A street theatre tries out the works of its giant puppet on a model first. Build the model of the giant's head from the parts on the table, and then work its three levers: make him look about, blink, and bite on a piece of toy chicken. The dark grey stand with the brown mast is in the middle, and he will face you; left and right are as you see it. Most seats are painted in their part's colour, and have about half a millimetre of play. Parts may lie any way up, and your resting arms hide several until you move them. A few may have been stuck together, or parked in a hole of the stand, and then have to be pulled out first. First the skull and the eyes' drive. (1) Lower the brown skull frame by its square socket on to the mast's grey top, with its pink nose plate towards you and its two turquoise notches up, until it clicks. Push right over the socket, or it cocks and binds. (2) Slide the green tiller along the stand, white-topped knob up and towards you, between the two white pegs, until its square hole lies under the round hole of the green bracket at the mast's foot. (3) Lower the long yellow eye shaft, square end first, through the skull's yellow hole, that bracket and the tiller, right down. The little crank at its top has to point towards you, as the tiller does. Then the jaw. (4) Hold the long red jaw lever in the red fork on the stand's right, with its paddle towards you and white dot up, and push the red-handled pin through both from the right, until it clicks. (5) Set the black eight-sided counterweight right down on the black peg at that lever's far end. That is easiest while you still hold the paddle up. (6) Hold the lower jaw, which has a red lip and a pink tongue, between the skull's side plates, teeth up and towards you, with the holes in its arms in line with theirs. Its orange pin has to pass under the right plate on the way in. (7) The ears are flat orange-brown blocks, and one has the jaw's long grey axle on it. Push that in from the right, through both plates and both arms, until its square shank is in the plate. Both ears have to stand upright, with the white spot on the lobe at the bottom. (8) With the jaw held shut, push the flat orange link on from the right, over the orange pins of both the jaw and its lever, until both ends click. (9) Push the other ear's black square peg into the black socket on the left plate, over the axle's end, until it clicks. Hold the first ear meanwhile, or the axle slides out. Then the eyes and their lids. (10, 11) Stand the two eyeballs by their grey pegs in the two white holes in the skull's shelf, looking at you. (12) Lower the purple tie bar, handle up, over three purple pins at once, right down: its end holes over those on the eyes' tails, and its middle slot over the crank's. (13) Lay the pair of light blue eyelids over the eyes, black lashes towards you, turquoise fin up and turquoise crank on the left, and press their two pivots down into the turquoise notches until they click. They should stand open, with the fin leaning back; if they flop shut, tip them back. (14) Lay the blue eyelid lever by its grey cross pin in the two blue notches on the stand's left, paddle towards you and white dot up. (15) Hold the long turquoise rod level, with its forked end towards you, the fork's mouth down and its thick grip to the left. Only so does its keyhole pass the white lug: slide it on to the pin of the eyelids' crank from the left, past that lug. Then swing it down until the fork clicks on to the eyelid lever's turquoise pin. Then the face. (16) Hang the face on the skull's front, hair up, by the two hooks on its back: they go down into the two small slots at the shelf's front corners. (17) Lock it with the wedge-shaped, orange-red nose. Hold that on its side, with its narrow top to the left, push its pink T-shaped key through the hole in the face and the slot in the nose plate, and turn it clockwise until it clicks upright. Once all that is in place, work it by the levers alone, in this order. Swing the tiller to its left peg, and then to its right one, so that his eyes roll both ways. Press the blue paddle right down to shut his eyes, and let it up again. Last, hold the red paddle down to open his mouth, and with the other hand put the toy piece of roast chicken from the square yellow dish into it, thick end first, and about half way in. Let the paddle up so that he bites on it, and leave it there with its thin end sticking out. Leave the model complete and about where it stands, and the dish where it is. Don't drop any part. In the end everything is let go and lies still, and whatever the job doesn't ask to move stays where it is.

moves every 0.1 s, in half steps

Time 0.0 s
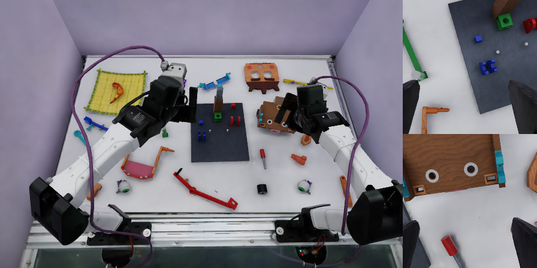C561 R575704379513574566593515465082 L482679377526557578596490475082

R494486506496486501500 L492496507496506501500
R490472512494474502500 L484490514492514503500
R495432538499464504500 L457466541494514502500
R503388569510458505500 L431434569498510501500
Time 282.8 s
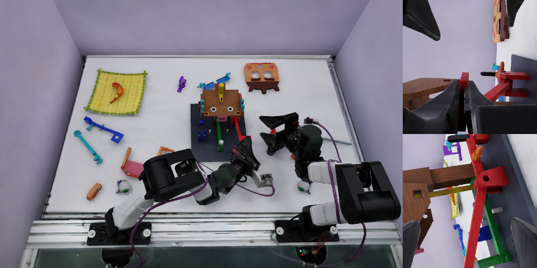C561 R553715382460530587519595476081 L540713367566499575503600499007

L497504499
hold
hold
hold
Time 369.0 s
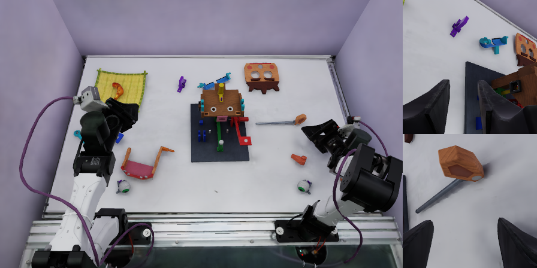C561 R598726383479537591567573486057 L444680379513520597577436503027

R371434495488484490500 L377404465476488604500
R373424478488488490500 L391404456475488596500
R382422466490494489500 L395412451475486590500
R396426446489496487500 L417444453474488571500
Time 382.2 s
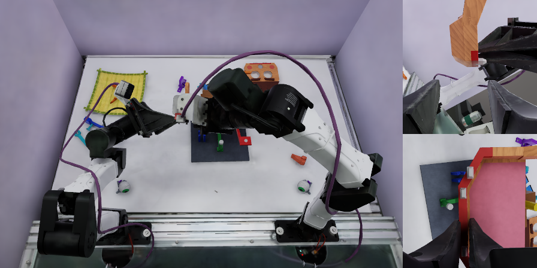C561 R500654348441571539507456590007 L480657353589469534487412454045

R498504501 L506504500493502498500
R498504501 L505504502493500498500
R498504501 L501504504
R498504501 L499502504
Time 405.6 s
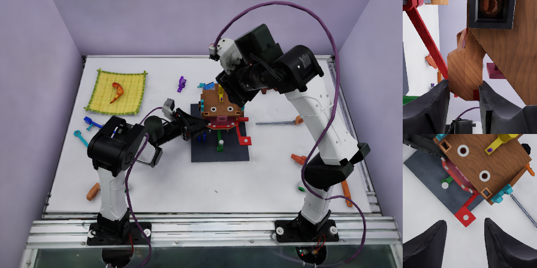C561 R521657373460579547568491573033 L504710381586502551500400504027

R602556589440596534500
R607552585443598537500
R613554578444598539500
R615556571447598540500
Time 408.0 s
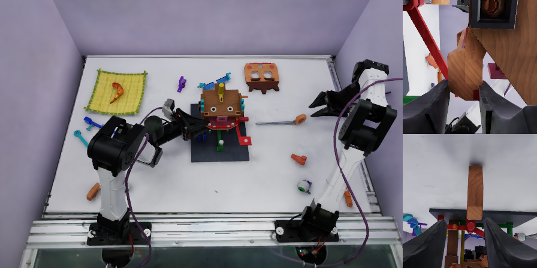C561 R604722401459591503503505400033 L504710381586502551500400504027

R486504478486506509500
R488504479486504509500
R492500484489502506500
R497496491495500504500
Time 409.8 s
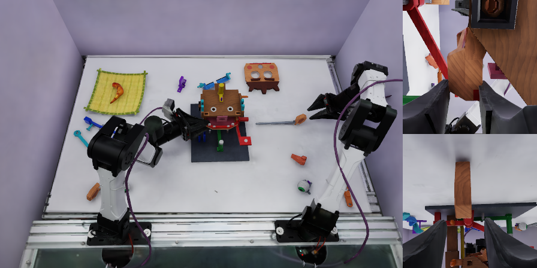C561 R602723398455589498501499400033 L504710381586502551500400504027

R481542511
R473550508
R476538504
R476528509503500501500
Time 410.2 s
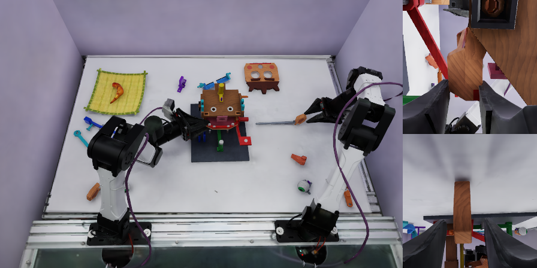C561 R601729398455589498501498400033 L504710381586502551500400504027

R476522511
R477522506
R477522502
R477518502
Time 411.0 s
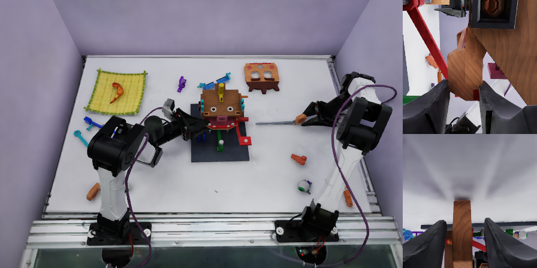C561 R598735398454589497502498400033 L504710381586502551500400504027

R482500504
R485496505
R487494505
R488494502
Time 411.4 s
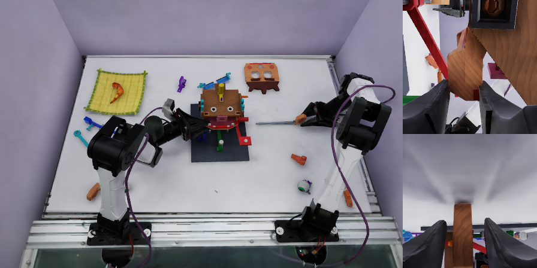C561 R598736398454589497502498400033 L504710381586502551500400504027

R488494502
R488492502
R492488503
R497486503
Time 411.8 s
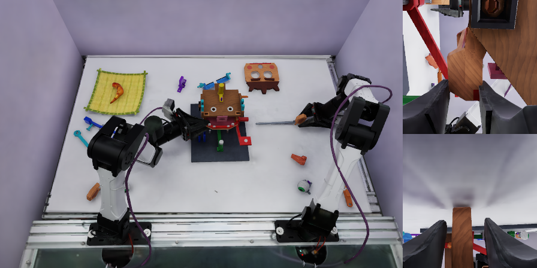C561 R596737398454589497502497400033 L504710381586502551500400504027

R501486504
R503490501
hold
hold
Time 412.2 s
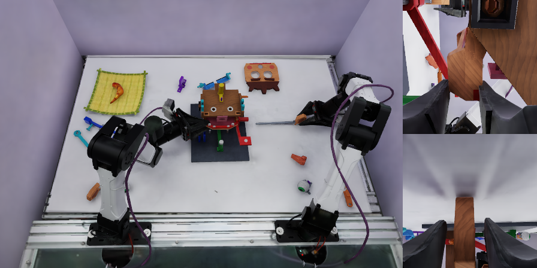C561 R596735398455589499501499400033 L504710381586502551500400504027

hold
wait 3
R499502498498500501466
R499502498498498501466
R499502498498498501478
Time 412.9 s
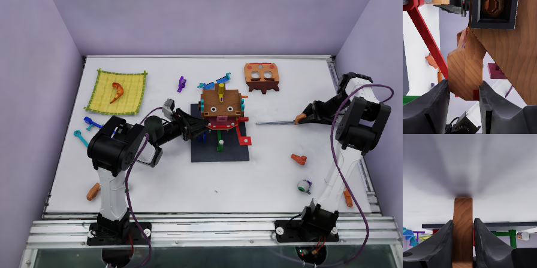C561 R596735398455589499501499400015 L504710381586502551500400504027

R500502500498500501485
R500502500498500501485
R500502500498500501485
R500502500
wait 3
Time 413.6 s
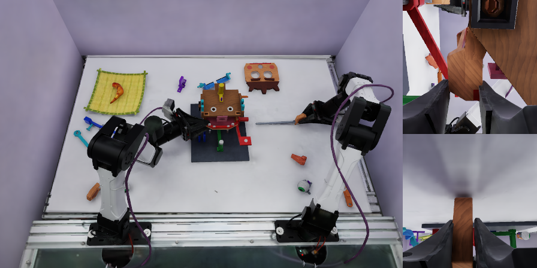C561 R596734398454589499501499400016 L504710381586502551500400504027

hold
R500504500
R499506498
R499506498
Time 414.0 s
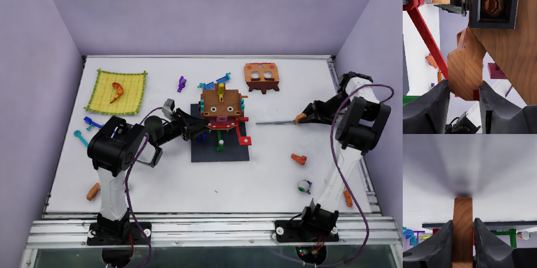C561 R596734398454589499501499400016 L504710381586502551500400504027

R499504498
hold
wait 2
R498476494494502502490
R495452491491504503490
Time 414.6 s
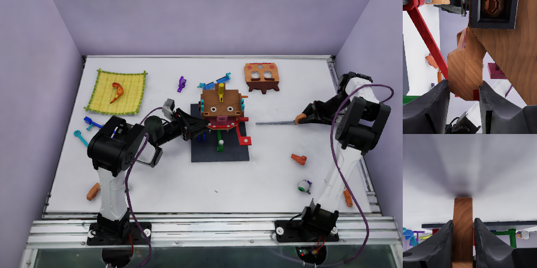C561 R596734398454589498501498400016 L504710381586502551500400504027

R478428499493504505490
R465416508497506503490
R439414513501506504490
R416408522508506504490
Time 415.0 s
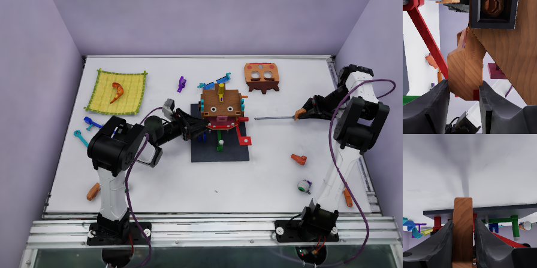C561 R592727399453588495500495400016 L504710381586502551500400504027

R402412516510504503490
R399416509512504504490
R408430499512506504490
R412452487508506506490
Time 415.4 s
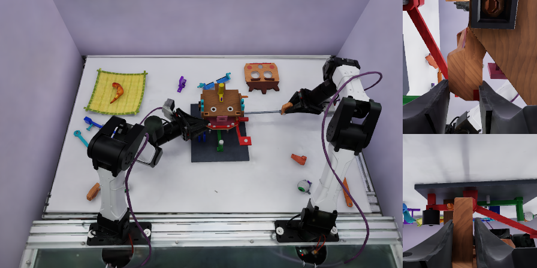C561 R577718399452588496502497400016 L504710381586502551500400504027

R420468484506506504490
R435476489508504504490
R442476493510504503490
R451474494510504505490
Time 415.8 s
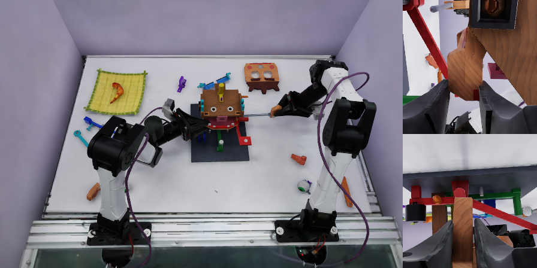C561 R567718396451587494503495400016 L504710381586502551500400504027

R457474494510504505490
R462474495510504505490
R470474498512504504490
R474476499511504502490
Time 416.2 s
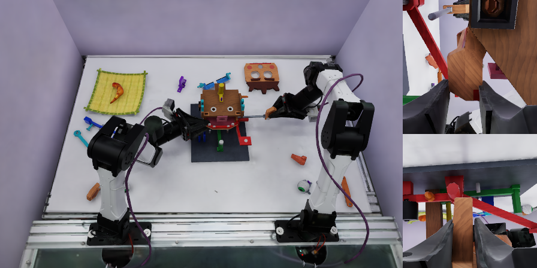C561 R562718394451587494502494400016 L504710381586502551500400504027

R478476497511504502490
R478476497510502503490
R477476495510502503490
R477476495510502503490
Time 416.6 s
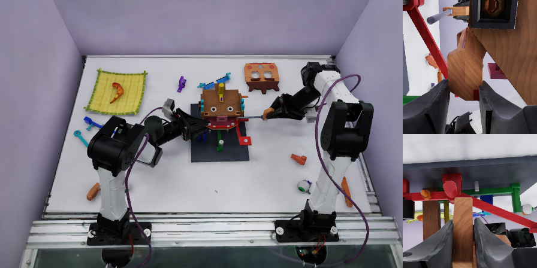C561 R560718393451587494502495400016 L504710381586502551500400504027

R479476495510502503490
R484476497510502503490
R488476502510502505490
R492478503510502503490
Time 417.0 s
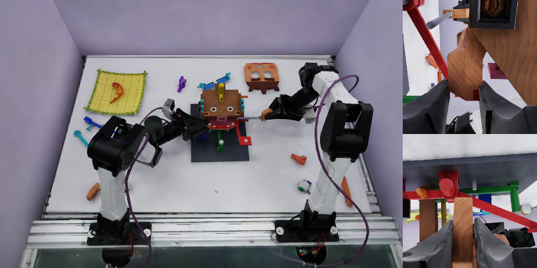C561 R558717392451587494503495400016 L504710381586502551500400504027

R492478503510502503490
R492478503510502503490
R492478503510502503490
R494480502508502504490
R495484504507502502490
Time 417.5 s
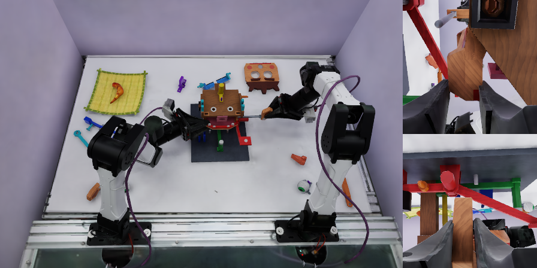C561 R558715392450586497502498400016 L504710381586502551500400504027

R497494503
hold
R500506500
R500504500
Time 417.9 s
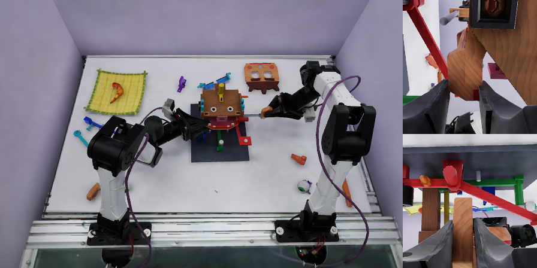C561 R557714393449586499501500400016 L504710381586502551500400504027

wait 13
R521504493492502501490
R538506488488504502490
R565506487484508504490
R588508490482510504490
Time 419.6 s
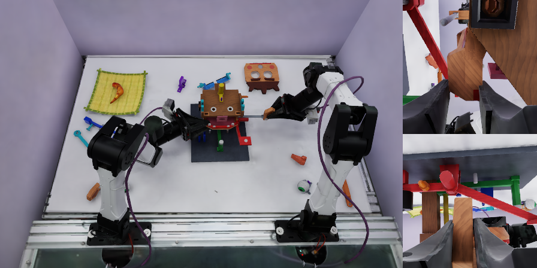C561 R560715391449586497499496400016 L504710381586502551500400504027

R590500497487510505490
R579490501491506503490
R560480502495500504490
R549474500497494503490
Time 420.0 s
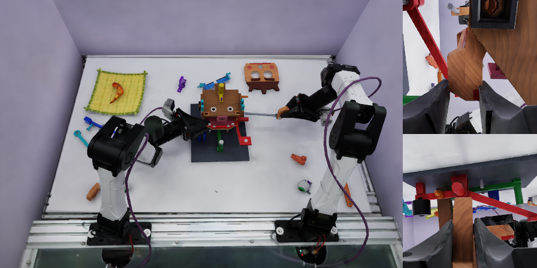C561 R573715392448585496492490401016 L504710381586502551500400504027

R542470504499492503490
R538468505501490502490
R529464511503488501490
R523462511504486501490
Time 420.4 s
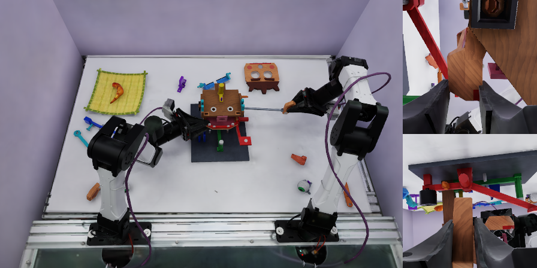C561 R578710396447585497495493400016 L504710381586502551500400504027

R513462512506484498490
R508466510508484497490
R505478502504488499490
R504490494499490498490
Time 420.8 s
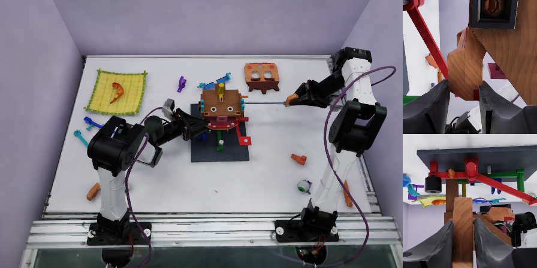C561 R579705399448585499499499400016 L504710381586502551500400504027

R507500491497494499490
R508502493497494499490
R507502495
R507502495
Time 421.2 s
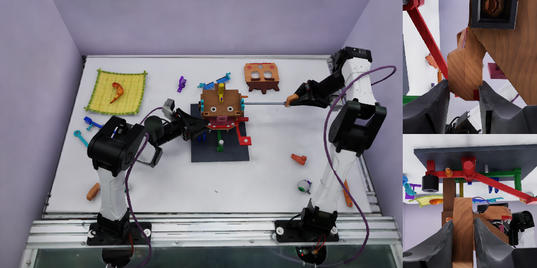C561 R579704399448585498501498400016 L504710381586502551500400504027

R507504495
R506502492
R503500490
R499498492
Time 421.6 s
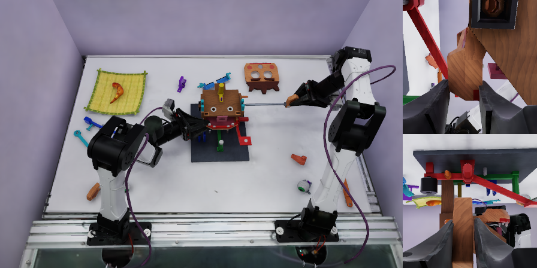C561 R579705399448586498503499400016 L504710381586502551500400504027

R500496494
R500496494
R497496492
R497500491494502502490
